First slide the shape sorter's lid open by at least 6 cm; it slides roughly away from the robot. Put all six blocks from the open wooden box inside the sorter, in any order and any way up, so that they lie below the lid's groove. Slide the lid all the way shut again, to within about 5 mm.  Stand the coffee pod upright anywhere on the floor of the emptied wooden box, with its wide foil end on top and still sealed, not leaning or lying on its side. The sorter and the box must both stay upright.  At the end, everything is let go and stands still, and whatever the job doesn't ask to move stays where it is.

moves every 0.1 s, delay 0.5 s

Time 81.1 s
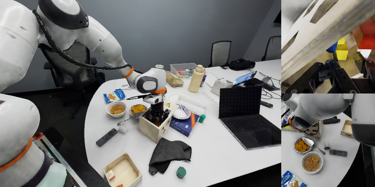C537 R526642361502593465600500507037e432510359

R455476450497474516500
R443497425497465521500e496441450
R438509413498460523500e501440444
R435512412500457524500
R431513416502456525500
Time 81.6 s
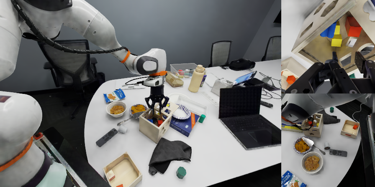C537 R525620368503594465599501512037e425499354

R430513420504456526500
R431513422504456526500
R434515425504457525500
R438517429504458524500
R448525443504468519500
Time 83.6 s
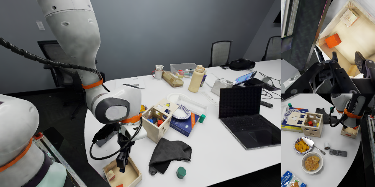C537 R483635302490590457519544588037e434475329

hold
R499509495499499500500
R498519489497497500500
R498528483496495500500
R498533477494494500500
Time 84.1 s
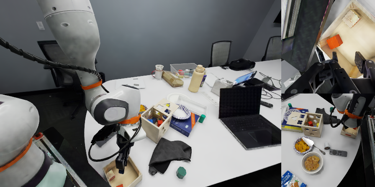C537 R483636301491589456518545588037e434476329

R499532477494495500500
R500530480495496501500
R502527485496497501500
R504525489
R504521493
R504518496
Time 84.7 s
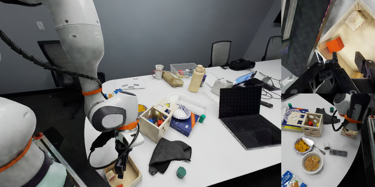C537 R481643298492589455515546588037e439481335

R503516499
R503514501
R503510501
R503507501
R503506504501500499500
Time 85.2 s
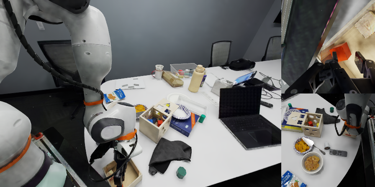C537 R480651292493587451512549586037e446491341

R502506506
R502506510504500499500
R502505513506500499500
R502505516507500499500
R502505519509500499500
R502505522509500499500
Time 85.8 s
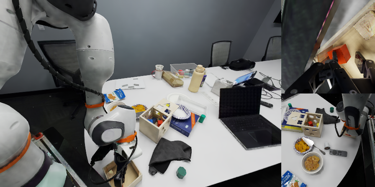C537 R480654292493587451512549586037e448494343

R502505525510499498500
R502505528510499498500
R502505531510499498500
R502505533510499499500
R502505534510498499500
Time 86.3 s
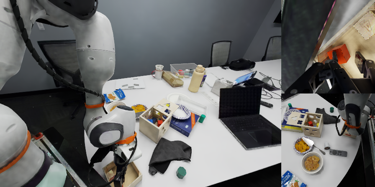C537 R480654292493589455513545588037e450492340

R500500500500500500500
R500500500
R500501494
R500501494
R500502497
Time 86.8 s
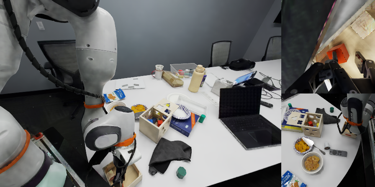C537 R480654293494592462515539591037e454490335

R500504499499500501500
R501504502
R501503504500500501500
R501503506501500501500
R502503509
R502503511502500500500
R502503514503500500500
R503503517505500500500
R503503519506500500500
R504502521507499499500
R504502524507499499500
R504502526508499499500
R503502526507499499500
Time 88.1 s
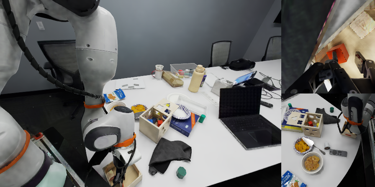C537 R480654293495593463515537592037e455489334

R502503521506498500500
R501503518504498500500
R500503514503498500500
R500503513
R499497509
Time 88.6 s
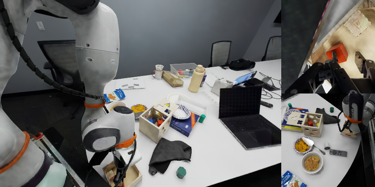C537 R481653296495595469516532593037e457488330

R499490506
R498489504502490503500
R498487500503481506500
R497487497503473508500
R496488494503469510500
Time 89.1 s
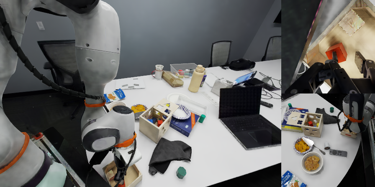C537 R482653298496596472516529594037e458487328

R496489494503467511507
R496490493504467511507
R497492495503476508505
R497493497502486505500
R498493500501493503500
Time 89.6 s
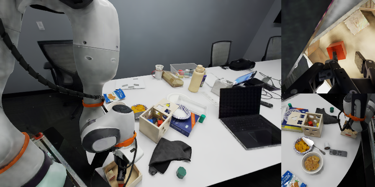C537 R482652298497596473497527596037e458485326

R497494502501496501500
R497494502
R497494502
R498494501
R499495501
